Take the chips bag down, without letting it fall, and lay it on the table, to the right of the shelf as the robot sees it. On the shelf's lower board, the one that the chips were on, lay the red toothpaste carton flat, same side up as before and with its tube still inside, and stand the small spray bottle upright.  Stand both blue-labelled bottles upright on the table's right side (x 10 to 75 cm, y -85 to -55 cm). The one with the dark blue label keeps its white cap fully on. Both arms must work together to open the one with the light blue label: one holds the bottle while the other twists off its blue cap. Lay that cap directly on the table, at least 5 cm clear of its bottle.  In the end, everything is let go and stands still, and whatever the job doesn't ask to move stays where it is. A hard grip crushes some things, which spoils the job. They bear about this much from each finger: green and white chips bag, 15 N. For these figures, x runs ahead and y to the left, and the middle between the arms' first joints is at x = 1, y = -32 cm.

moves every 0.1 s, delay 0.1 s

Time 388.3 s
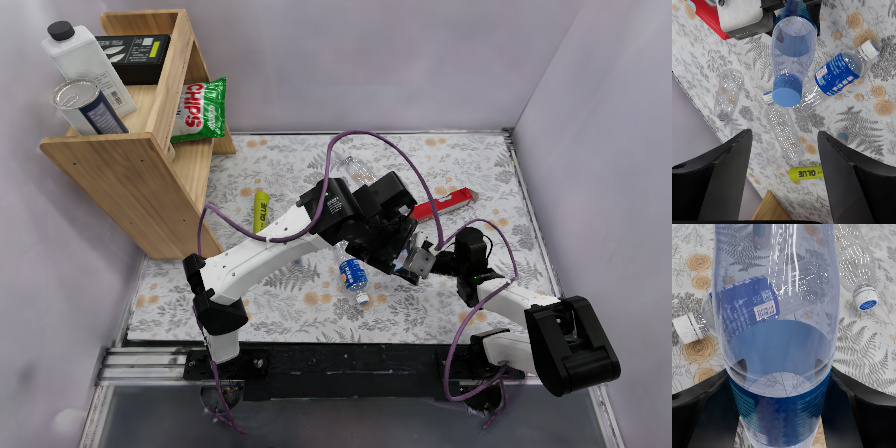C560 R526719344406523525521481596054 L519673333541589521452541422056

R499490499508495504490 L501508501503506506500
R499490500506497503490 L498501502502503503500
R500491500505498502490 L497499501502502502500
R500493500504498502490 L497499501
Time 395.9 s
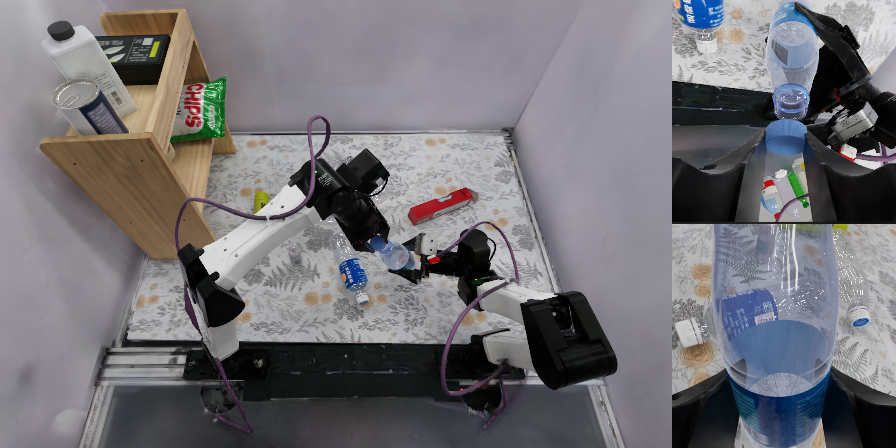C560 R526716344404517522518476595053 L517681335535592518582461542030

L501494501499497498490
L501494501499497498490
L501494501499497498490
L501494501499498498490
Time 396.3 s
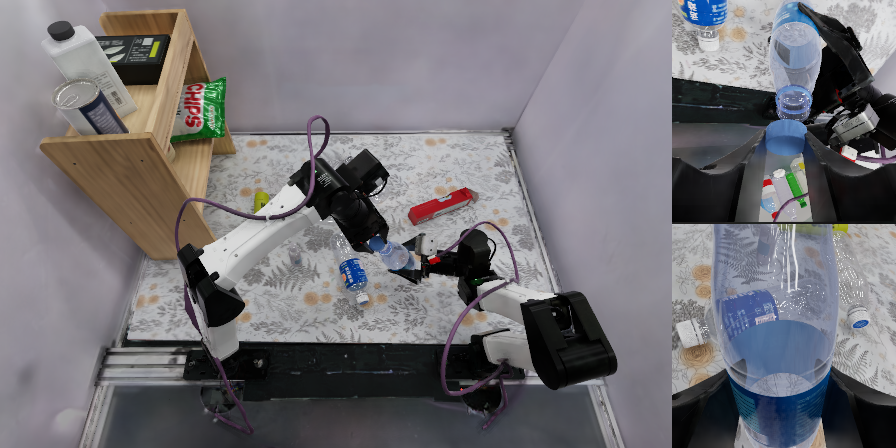C560 R526716344404517522517475595053 L517681335534592518581461544030

L501494501
L502495501
L502498500
hold
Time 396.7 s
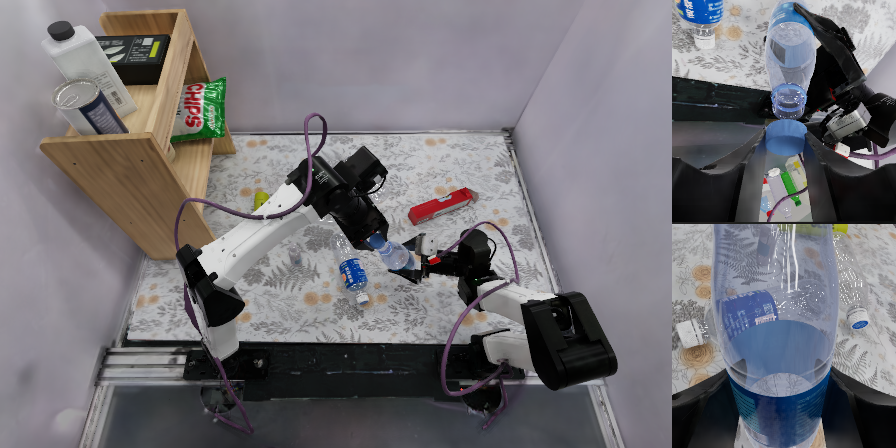C560 R526716344404517522517475595053 L517679336536592518580460545030

L501503499
L501503500
L501503500
L501503500
L500503500
L500503500
L500503500
L500503500
R502500502 L500503500
R504499504500502500490 L500503500
R510497510499505500490 L500503500
R517496516499508500490 L501502501
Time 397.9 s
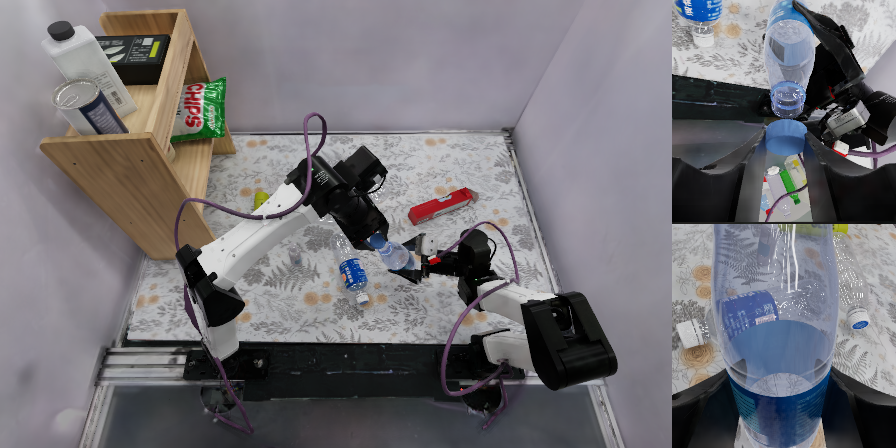C560 R526716344404517522518475595053 L517679335536592518579460546030

R528492528499514501490 L502505501500499501490
R535489536499518501490 L503507501499498501490
R544485546499522502490 L508516500498497503490
R549481553500525502490 L513525499496496505490
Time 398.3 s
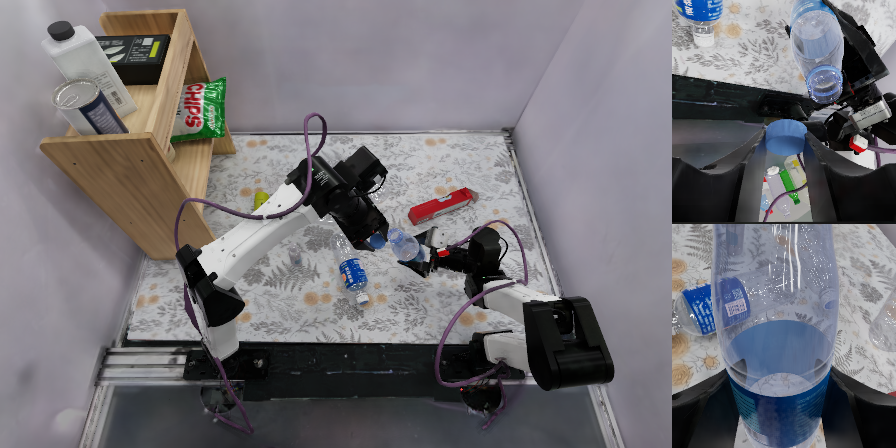C560 R534714351408516535531475592053 L517679335536592518579460546030

R556480560499528503490 L522541498494495508490
R559481565498530503490 L528555497492493511490
R562480569497530503490 L533569494491492514490
R563477571498529504490 L534576493491490515490
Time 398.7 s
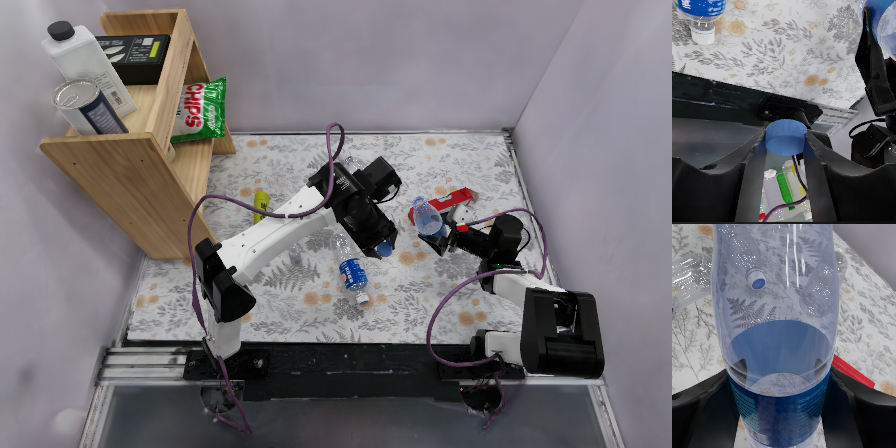C560 R550709368420514558554476581053 L522689334529595512580470552030

R563475574499528505490 L533579492492490515490
R563476576499528506490 L531580492492489515490
R563478578501528507490 L527574494494490514490
R563478578504528508490 L525568497495491512490
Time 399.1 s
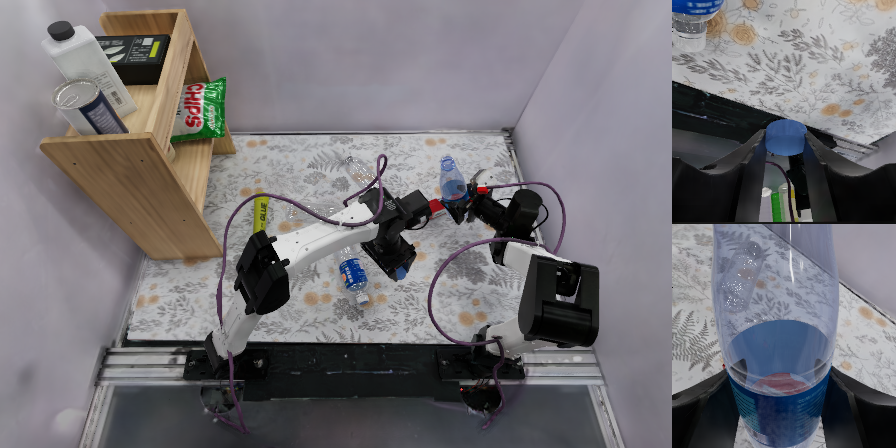C560 R568703390436513576573480565053 L532714330512599502579489560030

R564484578506529509490 L520555501499493507490
R564489577507529510490 L517544503502496502490
R564493576508529511490 L509534503503497501490
R565494575510529512490 L503533501502499502490
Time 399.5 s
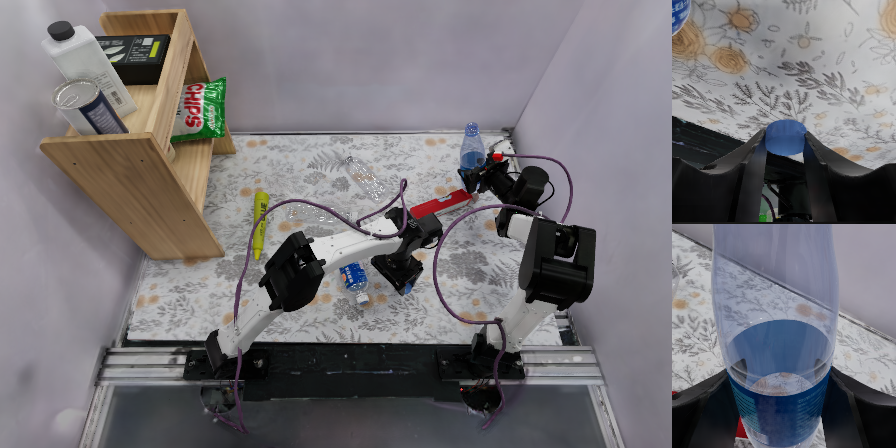C560 R584702413454508589587485546053 L538732330505600497576498564030

R568496572511529513490 L498531500501499504490
R570498569512528513490 L496528498501500504490
R570502562513526513490 L495522498501500505490
R568504557513524512490 L494516497501500504490
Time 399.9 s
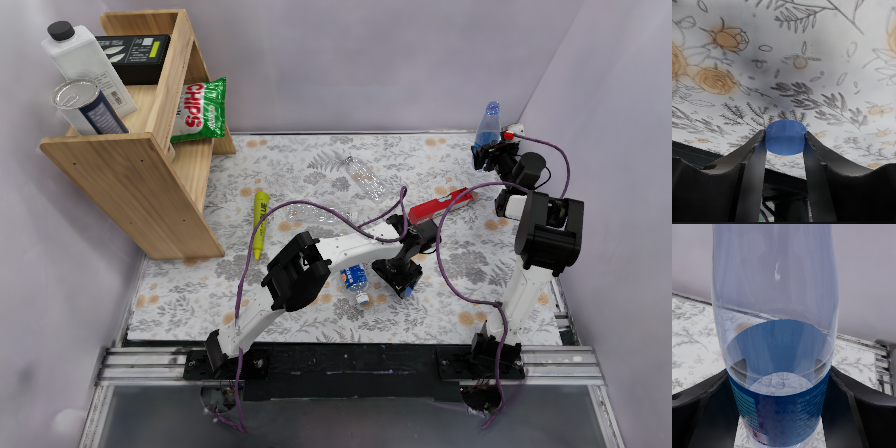C560 R600705436475499597597492525053 L539739330505600498576498565030

R558512545512520510490 L495512498501500504490
R549519536511517508490 L495511497501500504490
R536523523509513506490 L495509497501500504490
R527523515508510504490 L495508497501500504490
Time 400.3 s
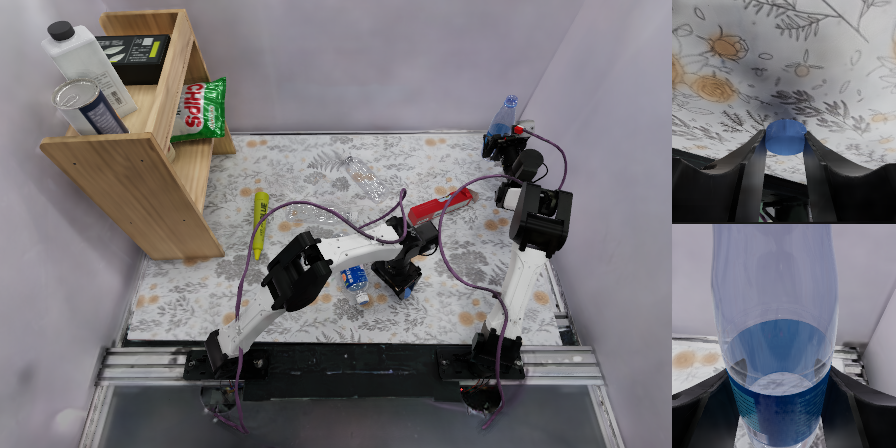C560 R615713450491491599600499509053 L539740330505600498576498565030

R520517508507507502490 L494508497500500505490
R517509505507506501490 L494508497500500505490
R515501503506505501490 L494508497500500505490
R515499502506505501490 L495506498500500503490
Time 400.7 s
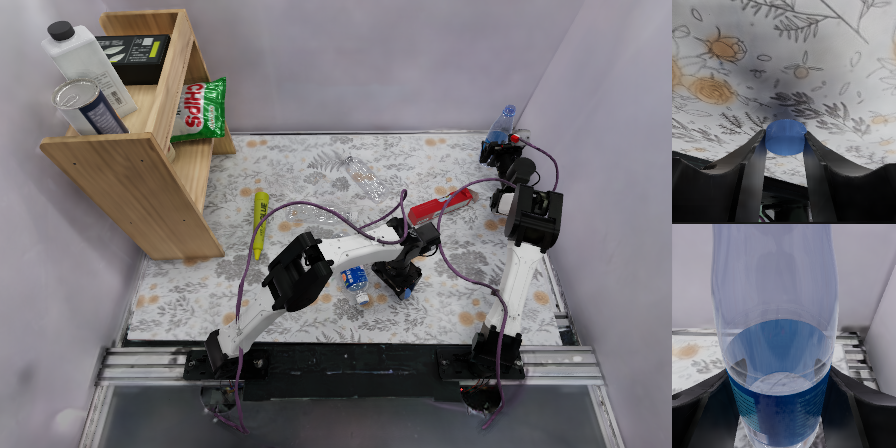C560 R617723453495490599600502506053 L539741330504600498576498565030

R514500502504505501490 L496502499
R514501502504505501490 L497499500
R514501501503505501490 L497499500
R513501501502505501490 L498499500
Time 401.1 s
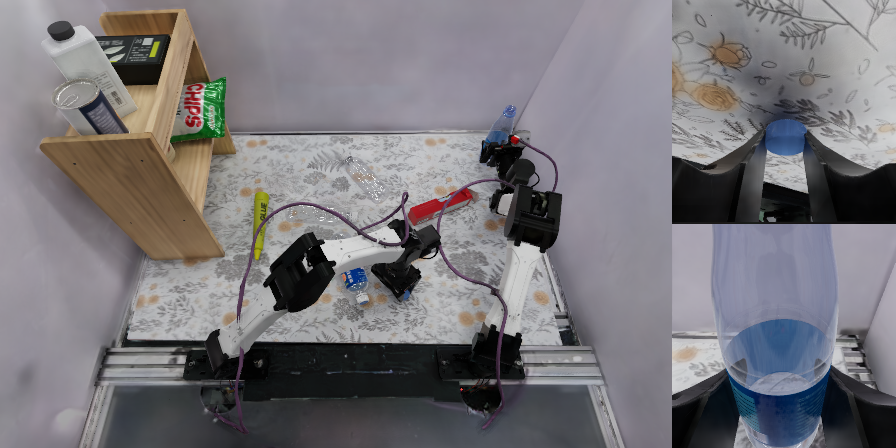C560 R617723453495488599600501505053 L538743329502600498576499565030

R513501501502505501490 L498499500
R513501501502505501490
R513501501502505501490
R512501501502504501490 L501497500
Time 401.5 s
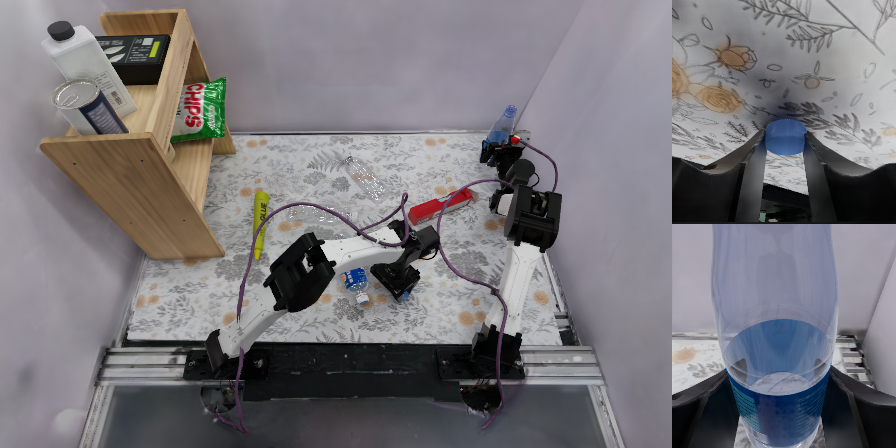C560 R618723453496487599600501504053 L538743329501600498576501565030

R509501500501503501490 L502497500
R506501500 L502497500
R502501500 L502497500
L502497500
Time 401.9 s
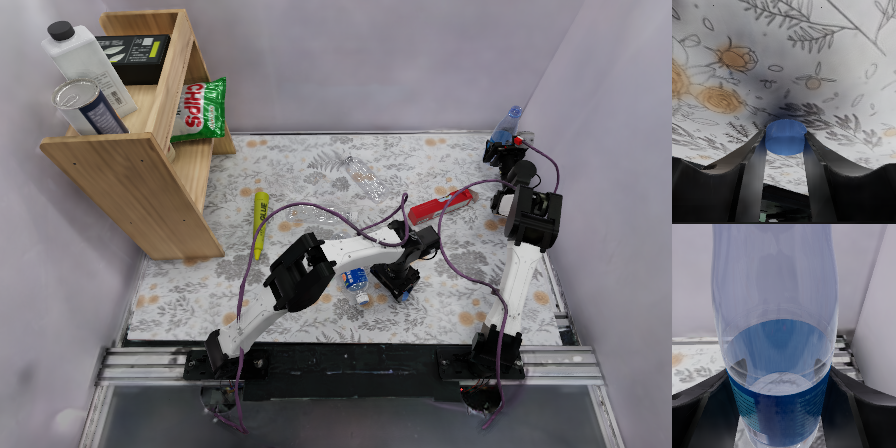C560 R621723453500485599600502501053 L537743329501600498576501565030

R498501500 L501497500
R498501500 L501497501
R498501500 L501497501
R498501500 L501497500
R498501500 L502497500
R498501500 L502497500
R498501500 L501497500
R498501500 L501497500
R498501500500499500537 L501497500500500500527
R498501500500500500537 L501497500500500500527
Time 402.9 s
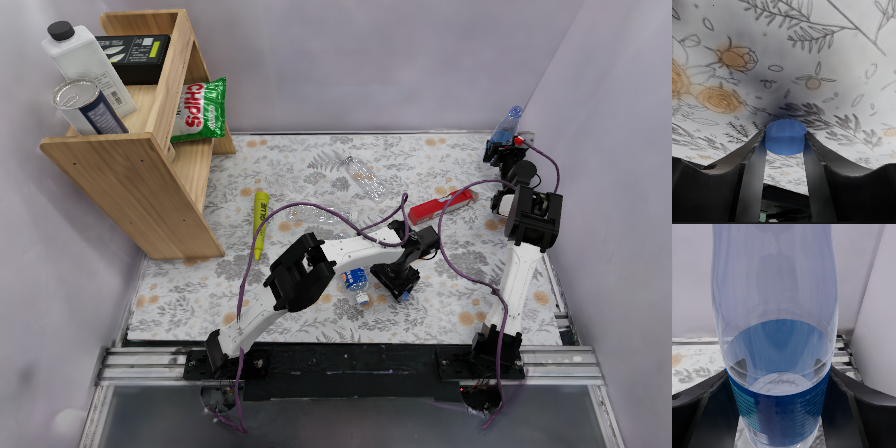C560 R621723453500485599600502501054 L537743329501600498576501565030

R498501500500500500534 L501497500500500500525
L502497501
L503497501
L503497501
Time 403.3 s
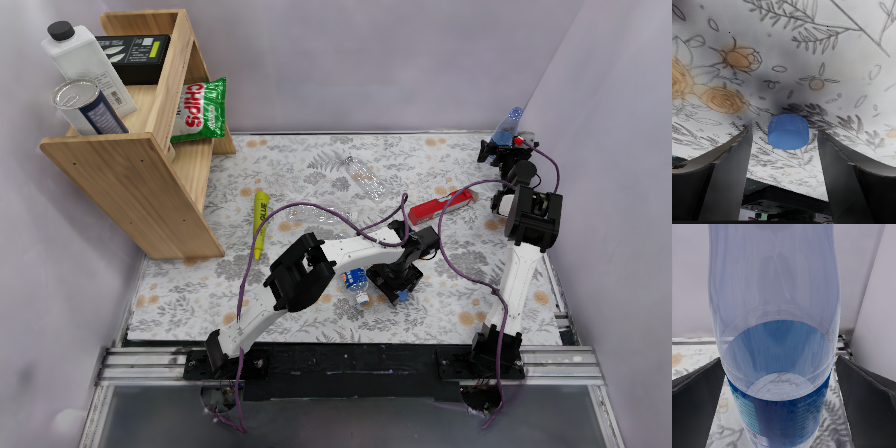C560 R621723453500485599600502501089 L537743329500600498576501565056

L503498501
R499500498501500499500 L499498500
R500498495 L497497499500500501500
R499498487502499499500 L492489499500501503500
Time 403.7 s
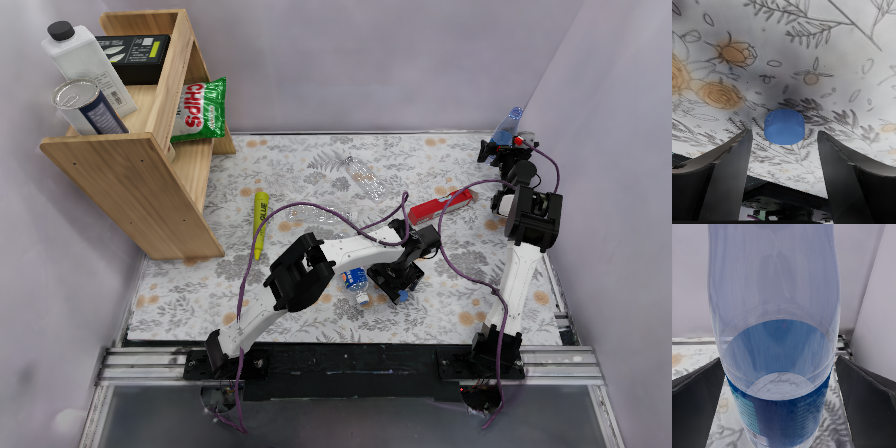C560 R621723453500485599600502501089 L538742329501600498576501565056

R498498479503499498500 L489480499500502504500
R498499468503499498500 L483464506504506506500
R501490461504499498500 L476453511507510508500
R504481461506500498500 L464448523514517512500
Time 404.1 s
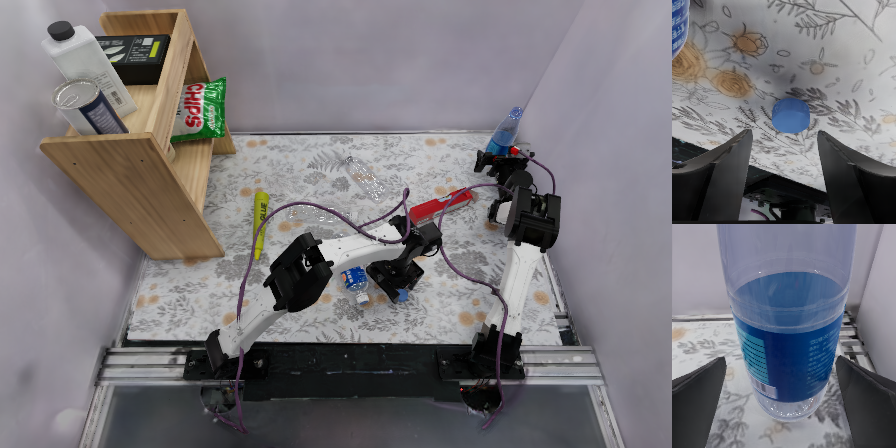C560 R619732447500490599600504501089 L536737329498600498577503564056

R506468465508500497500 L453448534519523516500
R505459476510500496500 L439455546523527522500
R503461484509500496500 L430462555525529526500
R502464492508499497500 L424466560524529530500
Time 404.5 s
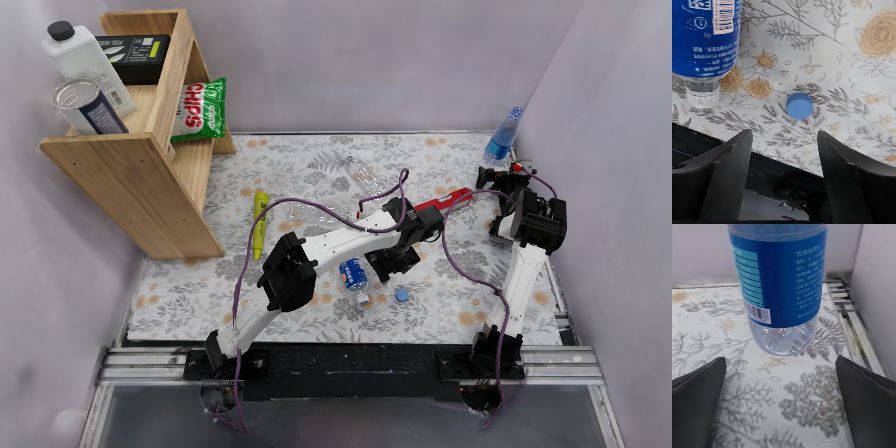C560 R621735436501492600600505499089 L527722337490598516587501549056

R502468495506499497500 L423466562523529532500
R502470497506499498500 L421468563522527535500
R503470497506500498500 L421470563520525538500
R503470498506500498500 L424469565519523540500
